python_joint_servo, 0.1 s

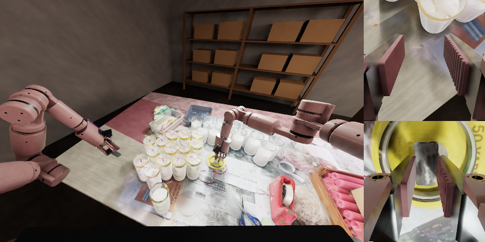R joints -16 81 19 -29 76 79 -97, 543 -230 37, 0 0 -100, 79 62 0, 18. L joints -129 -73 105 -134 -59 128 -16, 432 302 249, 18 -30 -94, -86 -50 -1, 35. Torso joints 135. Base. Camera 53 2 703, 80 0 -60, -1 -100 0
right.servo_j([-0.274, 1.414, 0.327, -0.500, 1.335, 1.384, -1.698])
right.gripper.move(0.018)
left.servo_j([-2.245, -1.282, 1.837, -2.341, -1.035, 2.229, -0.273])
left.gripper.move(0.035)
torso.move(0.135)
base.move(0.000, 0.000, 0.000)

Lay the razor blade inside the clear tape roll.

right.servo_j([-0.285, 1.431, 0.334, -0.463, 1.329, 1.368, -1.719])
right.gripper.move(0.015)
left.gripper.move(0.036)
